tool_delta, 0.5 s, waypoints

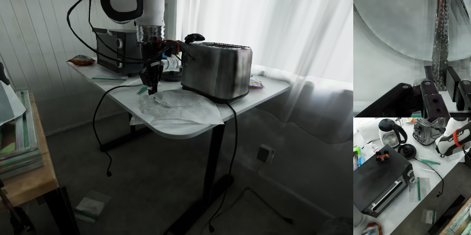R -81 225 606, 0 100 -1, -38 0 -93, 19. Camera 250, 2 48 88, 100 -3 0

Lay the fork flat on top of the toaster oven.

R485496481500500500481
